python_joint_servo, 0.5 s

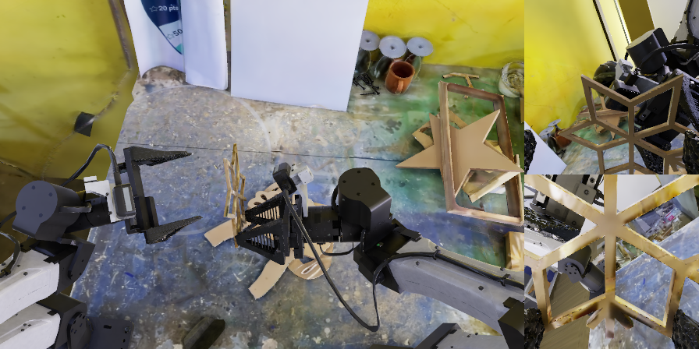R joints 41 78 28 37 -52 31, 169 14 195, -7 98 -16, 75 -5 -65, 81. L joints -16 55 11 61 57 7, 193 103 274, 25 -95 17, -88 -30 -37, 94. Camera -79 -32 834, 47 4 -88, 9 -100 0
right.servo_j([0.721, 1.365, 0.480, 0.639, -0.915, 0.534])
right.gripper.move(0.081)
left.servo_j([-0.284, 0.956, 0.199, 1.066, 0.995, 0.123])
left.gripper.move(0.094)

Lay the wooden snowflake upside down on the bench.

right.servo_j([0.721, 1.365, 0.480, 0.639, -0.915, 0.525])
right.gripper.move(0.040)
left.servo_j([-0.330, 0.988, 0.224, 1.073, 1.007, 0.117])
